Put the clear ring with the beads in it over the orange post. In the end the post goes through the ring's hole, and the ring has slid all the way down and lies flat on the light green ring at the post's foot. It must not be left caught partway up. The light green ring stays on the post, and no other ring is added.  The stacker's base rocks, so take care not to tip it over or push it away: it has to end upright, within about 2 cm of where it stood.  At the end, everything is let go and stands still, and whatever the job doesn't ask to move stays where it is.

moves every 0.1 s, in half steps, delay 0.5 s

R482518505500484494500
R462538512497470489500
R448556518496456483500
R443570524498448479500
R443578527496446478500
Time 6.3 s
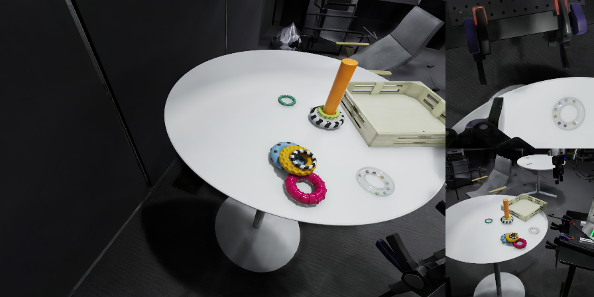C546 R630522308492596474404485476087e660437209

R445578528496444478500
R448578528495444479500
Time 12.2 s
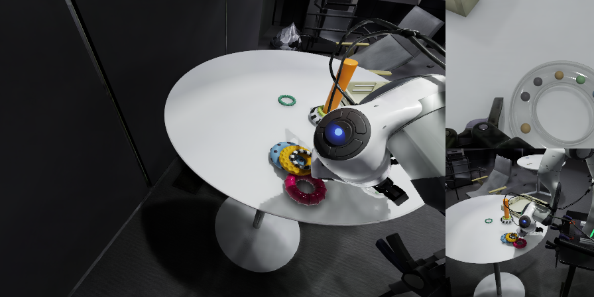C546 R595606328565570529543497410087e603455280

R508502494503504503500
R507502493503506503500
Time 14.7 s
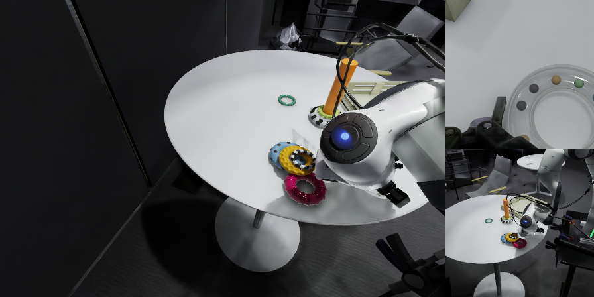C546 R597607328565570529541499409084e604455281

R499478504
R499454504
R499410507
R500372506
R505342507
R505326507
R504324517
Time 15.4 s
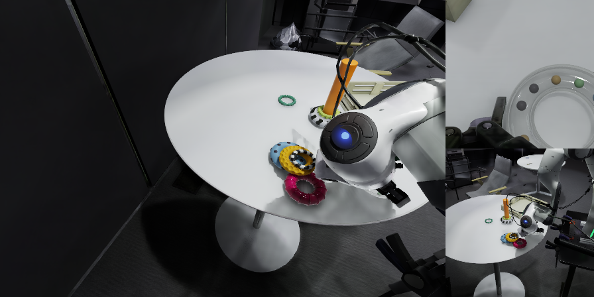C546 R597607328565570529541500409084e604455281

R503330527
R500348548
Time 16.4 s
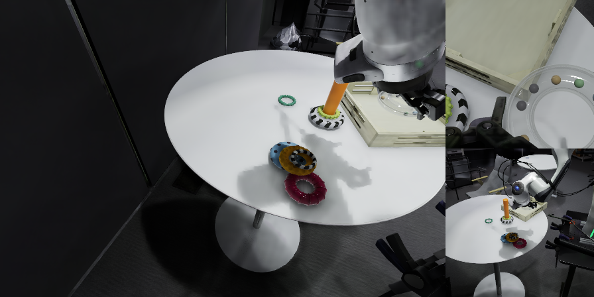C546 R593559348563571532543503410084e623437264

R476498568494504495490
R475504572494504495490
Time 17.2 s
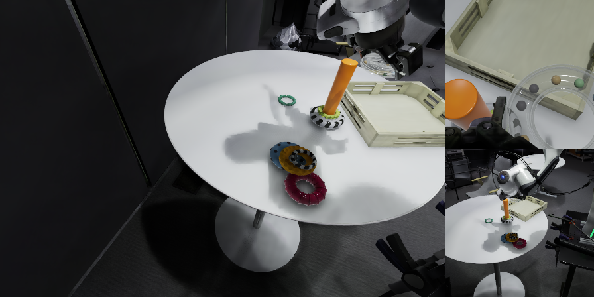C546 R590553368562571532543503410084e619442273

R479510543495502493490
R482508538495502493490
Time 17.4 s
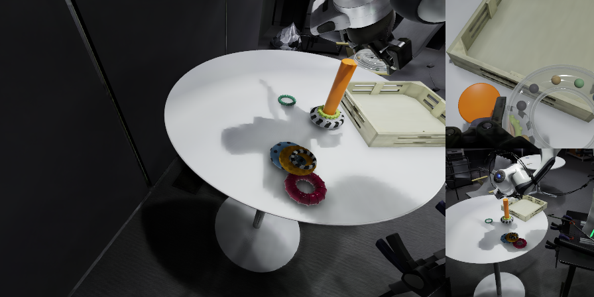C546 R588553374563572531542503409084e617445277

R485508532497502494490
R487506526496502496490
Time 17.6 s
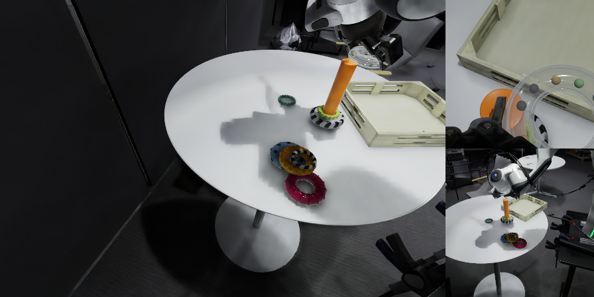C546 R588554379562572531542502409084e616447280

R488504525496502496490
R488504522496502496490
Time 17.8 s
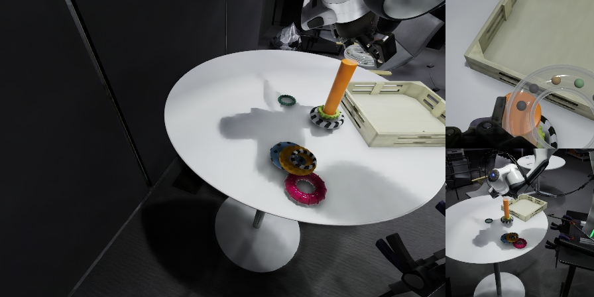C546 R587554382563571531542502409084e614449282

R490504520494502495490
R489506515495502493490
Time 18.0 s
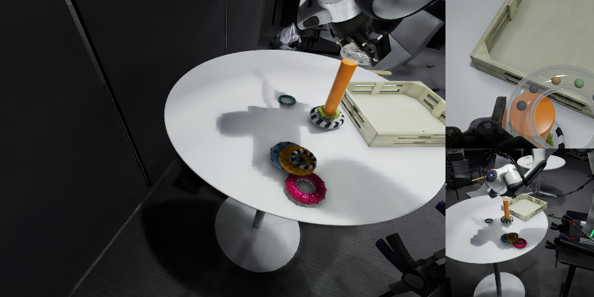C546 R586555384563571531542502409084e613450283

R490506508494502495490
R492506503496502496490
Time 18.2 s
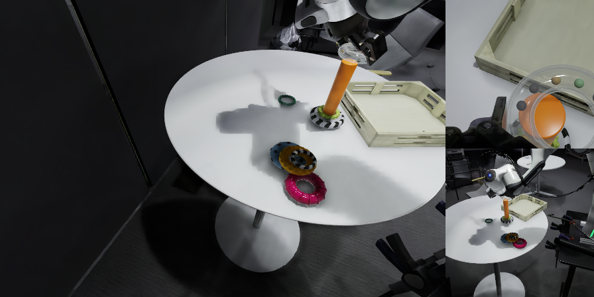C546 R586555386563571531542502409084e613451284

R492504500496502496490
R493502499496502496490
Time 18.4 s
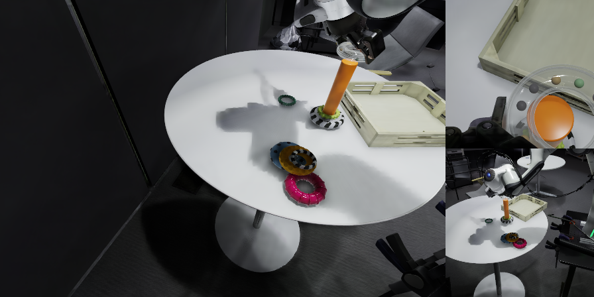C546 R585555388563571531542502409084e613452285

R493502499496502496490
R491504498
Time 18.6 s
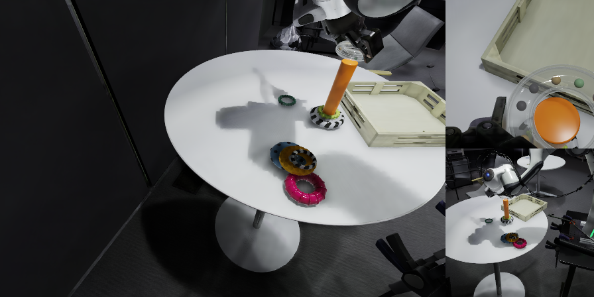C546 R585555389563571531542502409084e612453286

R490506496
R491506495
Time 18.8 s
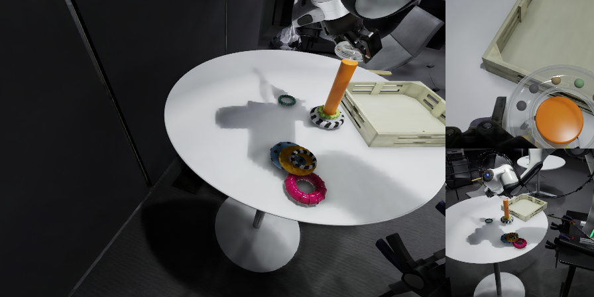C546 R585555389563571531542502409084e612453286

R494502495
R498500496
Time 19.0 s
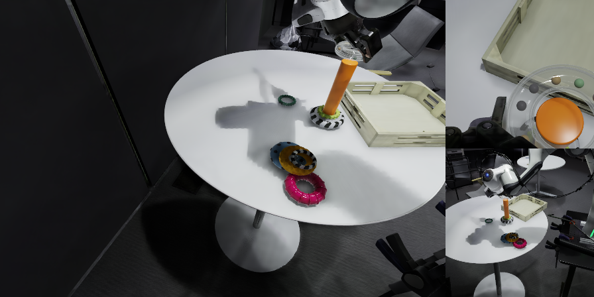C546 R585555389564571530542501409084e612454286

hold
hold
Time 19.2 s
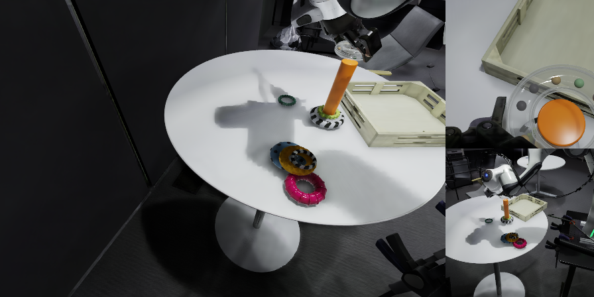C546 R585555390565570530542500409084e611455287

hold
hold
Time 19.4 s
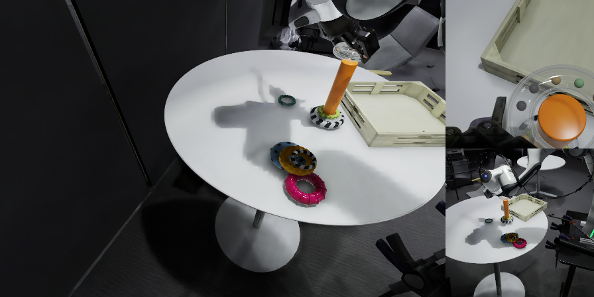C546 R584556389565570529541499409084e610455287

hold
hold
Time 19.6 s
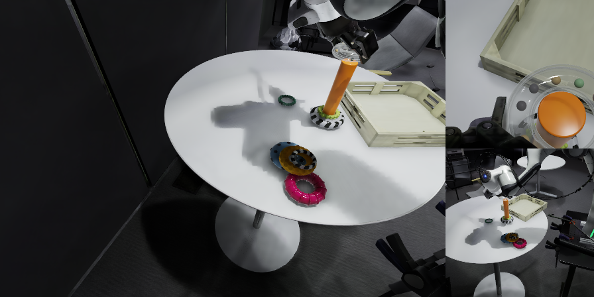C546 R584556389565571529541499409084e610455287

hold
hold
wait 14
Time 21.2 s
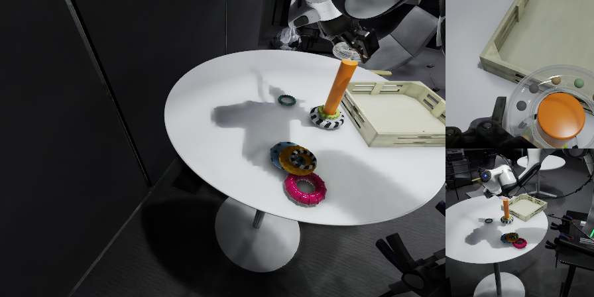C546 R584555389565571529541499409084e611455287

R509508505
R520514508
